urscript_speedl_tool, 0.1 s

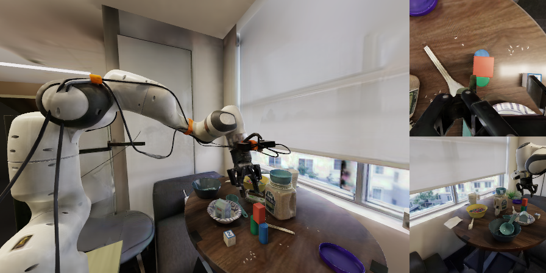R 163 244 458, 16 93 -35, -91 0 -41, 63. Camera 403, 0 7 100, 100 2 0

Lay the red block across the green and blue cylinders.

speedl(in_tool([-0.002, -0.028, 0.004, 0.00, 0.07, 0.00]), a=5)
rq_move(76)
